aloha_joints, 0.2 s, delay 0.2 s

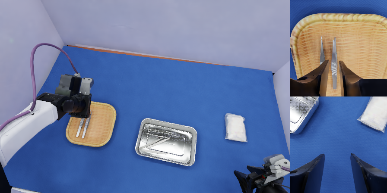R joints -30 48 33 -35 -46 -39, 237 -316 142, 74 40 -54, 47 -88 0, 44. L joints -2 100 65 -31 -1 -3, 369 293 58, 40 1 -92, 2 -100 0, 17. Camera 143 -1 749, 45 7 -89, 17 -99 0
[-0.037, 1.749, 1.138, -0.538, -0.024, -0.051, 0.20, -0.520, 0.832, 0.584, -0.606, -0.800, -0.686, 0.51]

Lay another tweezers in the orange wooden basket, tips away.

[-0.234, 1.694, 1.184, -0.634, -0.008, -0.029, 0.20, -0.520, 0.832, 0.584, -0.606, -0.800, -0.686, 0.50]
